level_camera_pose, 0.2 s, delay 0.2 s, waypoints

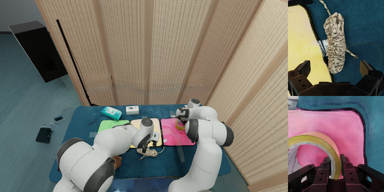R 412 1121 714, 0 100 0, 100 0 3, 15. L 29 1027 455, 0 100 0, -22 0 -97, 85. Camera 1159, 1 72 69, 100 -2 0
R603780429500600500600500503015 L507757364500600500478500403085

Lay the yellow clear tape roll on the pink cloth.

R603781428500600500600500503005 L507758363500600500478500403085
